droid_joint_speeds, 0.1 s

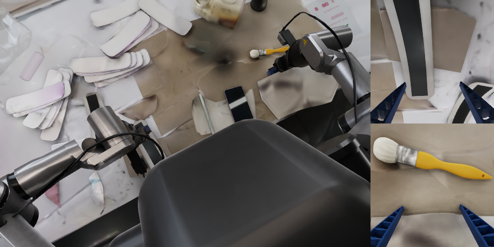R joints -7 -59 7 -69 118 -61 80, 297 -527 13, 16 -1 -99, -5 -100 0, 101. L joints -64 47 -81 -110 -119 -73 7, 291 120 65, 0 1 -100, -3 100 1, 93. Camera 138 -11 905, 15 -8 -99, -46 -89 0

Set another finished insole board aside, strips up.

[-0.01, 0.00, 0.00, 0.01, 0.00, 0.00, 0.00, 0.00, 0.12, -0.29, -0.11, -0.14, -0.20, -0.10, -0.38, 0.07]
